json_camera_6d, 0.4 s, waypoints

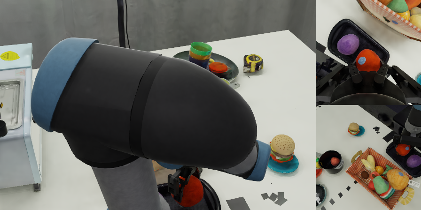R 74 209 1103, 0 80 61, 62 -47 63, 66. Camera 915, 0 -79 -61
{"arm": {"position": [0.074, 0.209, 1.103], "rotation": [-0.786, -0.378, 0.490, 0.619, -0.473, 0.627], "gripper": 0.066}}

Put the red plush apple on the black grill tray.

{"arm": {"position": [0.074, 0.215, 1.104], "rotation": [-0.784, -0.380, 0.491, 0.621, -0.475, 0.624], "gripper": 0.026}}
